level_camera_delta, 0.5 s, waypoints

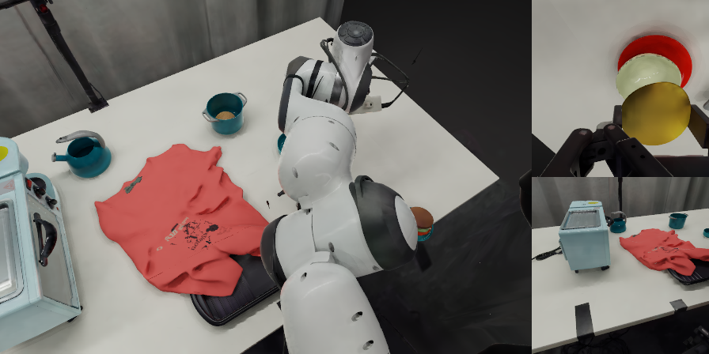R 226 759 705, 13 94 31, -99 15 -2, 63. Camera 871, 0 86 51, 100 0 0

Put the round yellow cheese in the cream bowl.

R504560515502499501489
